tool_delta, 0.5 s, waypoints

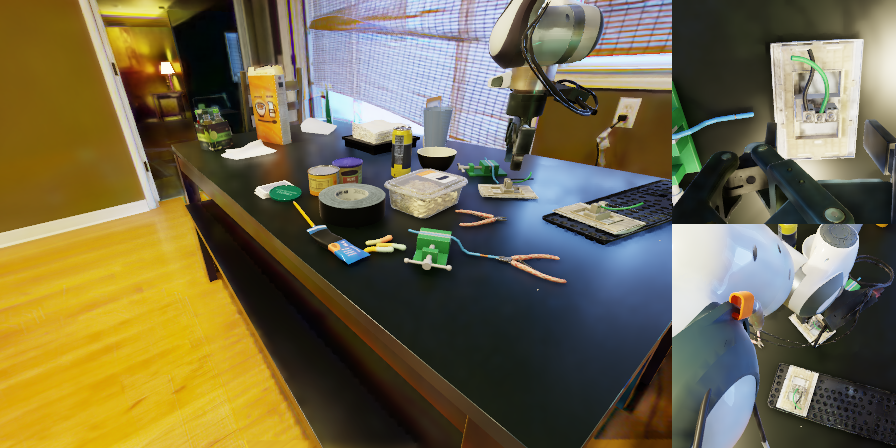R 423 248 782, -2 100 0, -26 0 -97, 66. Camera 327, -2 45 89, 100 5 0

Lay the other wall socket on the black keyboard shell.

R500507529499502497501
